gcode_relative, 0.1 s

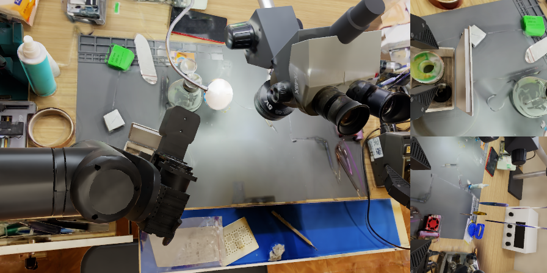R 262 -341 177, 78 22 -59, 26 -97 -1, 100. L 290 155 42, 33 14 -93, -34 -91 -26, 57. Camera 155 207 719, 26 -27 -93, -7 -96 26

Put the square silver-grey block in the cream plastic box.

T1 G91 G1 X0.0 Y0.0 Z0.0 A0.0 B0.0 C0.0 S100.0
T2 G91 G1 X-0.6 Y0.0 Z10.6 A0.0 B0.1 C0.0 S56.1
